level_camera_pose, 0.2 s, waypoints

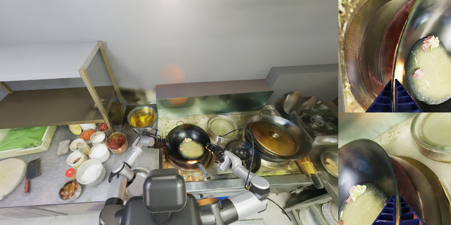R 306 1091 654, -16 52 84, 90 43 -9, 6. L -33 1122 657, 56 75 36, 79 -61 3, 5. Camera 1227, -2 73 68, 100 2 0
R576773413484552584590543491006 L492781414556575536579439503005

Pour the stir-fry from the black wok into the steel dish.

R577773413484552584590542491000 L492781414556575536579439503000
